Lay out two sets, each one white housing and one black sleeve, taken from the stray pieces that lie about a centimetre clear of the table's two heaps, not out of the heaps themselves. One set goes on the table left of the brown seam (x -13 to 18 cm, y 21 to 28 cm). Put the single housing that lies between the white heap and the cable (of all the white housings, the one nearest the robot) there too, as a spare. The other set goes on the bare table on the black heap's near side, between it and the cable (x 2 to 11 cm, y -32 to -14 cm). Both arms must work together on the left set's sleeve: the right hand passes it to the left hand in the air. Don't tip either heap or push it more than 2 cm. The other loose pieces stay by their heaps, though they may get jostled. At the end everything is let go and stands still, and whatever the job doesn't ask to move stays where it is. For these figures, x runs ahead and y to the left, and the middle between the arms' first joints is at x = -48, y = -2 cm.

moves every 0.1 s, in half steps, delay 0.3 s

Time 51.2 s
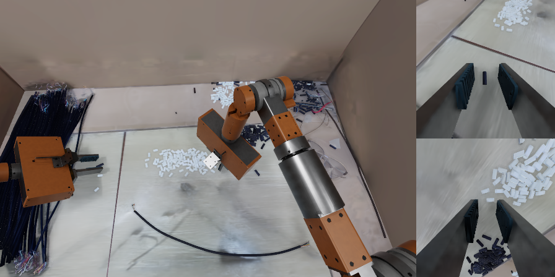C564 R519646300497600498432500574023e561578235 L434646300567566534546499411043e397610198

R500506500 L494482498500500500520
R500506500 L493482497500498500508
R500506500 L493486497
R500504500 L494488498
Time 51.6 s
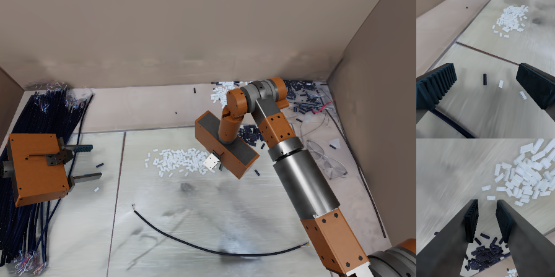C564 R519647301500600499430501571023e560577235 L433641299567566534546500411088e396610199

R500504500e490502492 L496488498
R500504500e489502491 L496490498e487496501
R493504495 L496490498e487496501
L496494498
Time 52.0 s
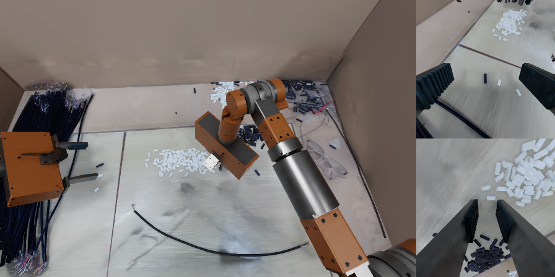C564 R520648302501600500430501571023e560577235 L432638299566566535547500412088e395610199

R500502500 L496496498
R499502502 L496494498
R500502500 L496492498
R501504498 L494492498
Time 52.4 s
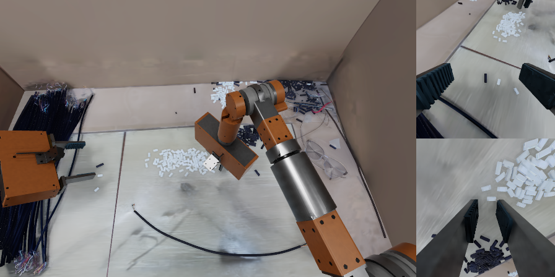C564 R519648301501600500430501571023e558577234 L431637299566566535547500412088e393609198

L494494498
R500504500 L496494498
L496492498
L494492498
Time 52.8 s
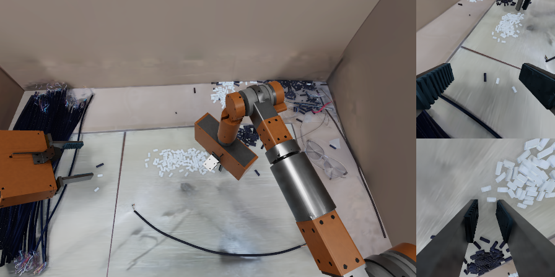C564 R519649301501600499430501571023e558577234 L430635298566566535547500412088e393609198

R499502502 L494492498
R501504503 L496494498
L498496499
hold
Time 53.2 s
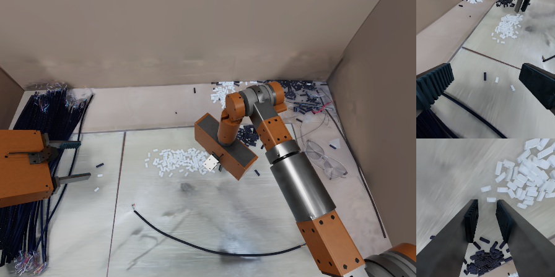C564 R519650301501600499430501571023e558577234 L430634297566566535547500412088e392609198

Re492502494
Re492502494
R494500498
hold
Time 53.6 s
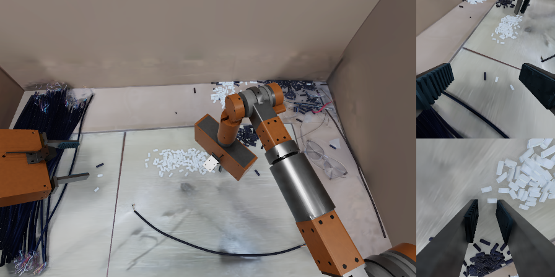C564 R520649302501600500430501571023e558577234 L429633297566566535547500412088e392609198

hold
hold
hold
hold
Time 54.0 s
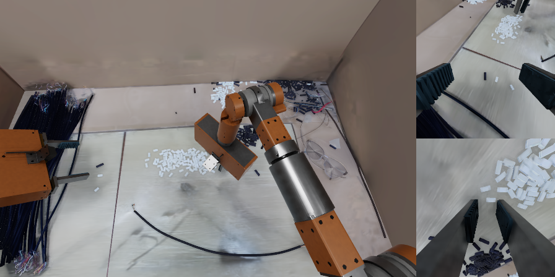C564 R519649301501600500430501571023e558577234 L429633297566566535547500412088e392609198

hold
R497502501
R495504502
R495504502
